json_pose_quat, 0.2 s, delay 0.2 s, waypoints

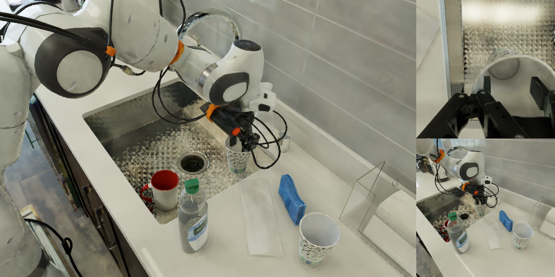R 641 -23 31, -1 -1 -100, 6 100 -1, 52. Camera 79 -567 798, 46 57 -68, 78 -63 0
{"arm": {"position": [0.641, -0.023, 0.031], "rotation": [0.004, -0.029, -1.000, 0.006], "gripper": 0.052}}

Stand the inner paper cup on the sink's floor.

{"arm": {"position": [0.645, -0.015, -0.027], "rotation": [0.000, -0.030, -1.000, -0.003]}}
